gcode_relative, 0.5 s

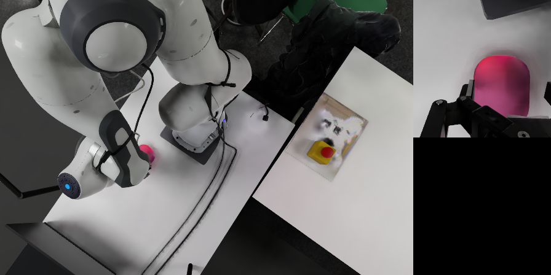R -101 -271 49, 10 29 -95, 96 -29 1, 88. Camera 89 -130 954, -4 6 -100, 83 56 0

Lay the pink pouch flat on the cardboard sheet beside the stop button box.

G91 G1 X0.0 Y0.2 Z-17.7 A-0.2 B0.0 C0.0 S87.5
